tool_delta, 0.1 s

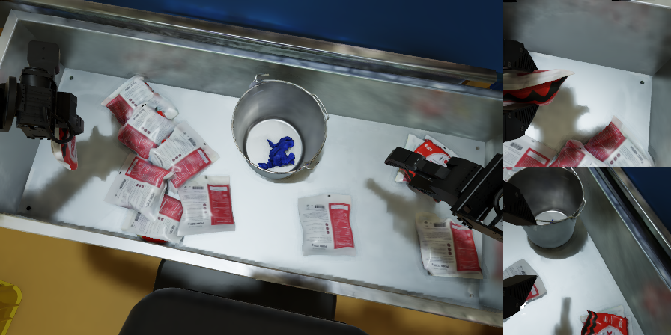R 279 646 159, -22 88 42, 76 43 -49, 64. L -424 761 279, -38 92 8, 93 37 6, 36. Camera 991, 0 97 24, 100 0 0

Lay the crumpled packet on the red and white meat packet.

R494492501507500505501 L497521472483499496488
